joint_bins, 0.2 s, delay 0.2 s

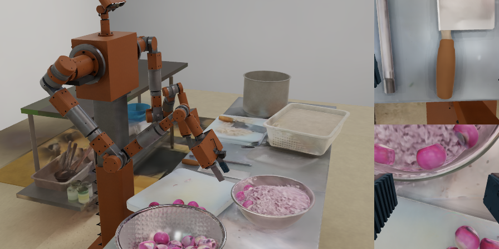R joints 134 -90 -98 -86 4 97 9, 607 -228 190, 54 4 -84, 1 -100 -4, 63. L joints -94 -94 147 -126 13 121 -47, 350 185 115, 27 -2 -96, -3 -100 1, 87. Camera 988 -1677 933, -32 88 -34, 94 34 0

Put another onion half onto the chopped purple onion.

116 130 128 115 126 137 140 184 128 128 128 128 128 128 128 255
